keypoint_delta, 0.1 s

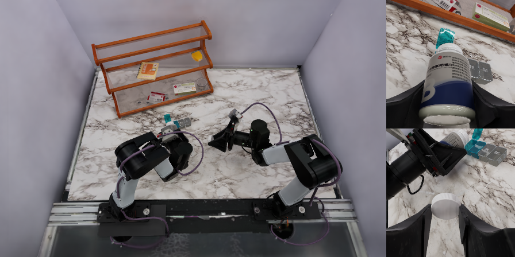R 91 860 427, -94 15 31, 35 42 84, 39. L -79 914 489, -29 12 95, 89 -35 31, 49. Camera 962, 1 87 49, 100 -1 0

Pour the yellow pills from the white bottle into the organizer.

R500500500505506512495494488 L500501500487506496512496504
